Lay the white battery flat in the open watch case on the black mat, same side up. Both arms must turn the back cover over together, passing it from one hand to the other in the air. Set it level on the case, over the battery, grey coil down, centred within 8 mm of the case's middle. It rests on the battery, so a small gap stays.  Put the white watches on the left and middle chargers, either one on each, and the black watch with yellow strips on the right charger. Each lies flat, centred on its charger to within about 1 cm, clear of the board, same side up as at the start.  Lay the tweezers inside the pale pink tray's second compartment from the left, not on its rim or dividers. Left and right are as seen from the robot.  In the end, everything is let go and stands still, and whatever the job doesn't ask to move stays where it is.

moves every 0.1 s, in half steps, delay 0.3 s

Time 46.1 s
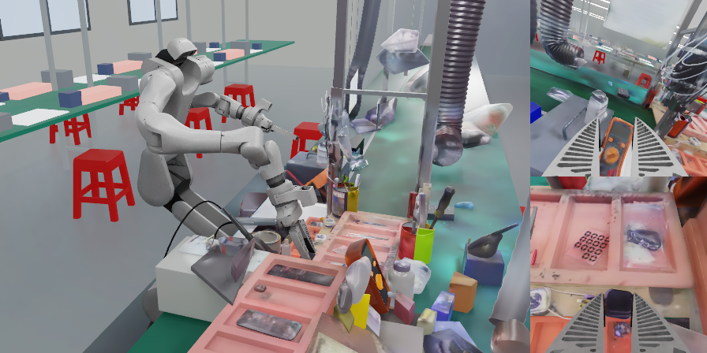C520 R534695600541590485467500406044e422611616 L532651781589535472482470406055e373610830

R500500500500500500490
R500498500
R498498501500500500504
R498500501500500500514
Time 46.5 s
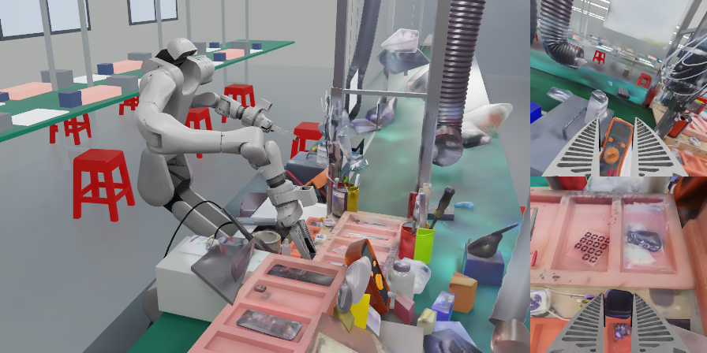C520 R535695600541590485466500406044e422611616 L532651781589535472482470406055e373610830

R500500500500500500514
R500500500500500500509
hold
hold
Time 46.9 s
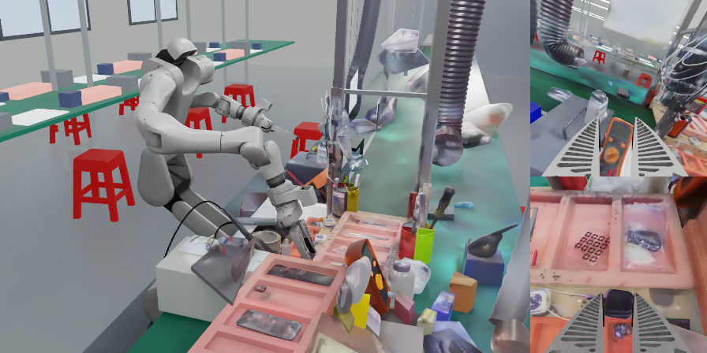C520 R534695600541590485467499406051e422611616 L532651781589535472482470406055e373610830

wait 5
R496482501
R491464503
R481438517498492501500
R473422533496482499500
R474454564490462501494
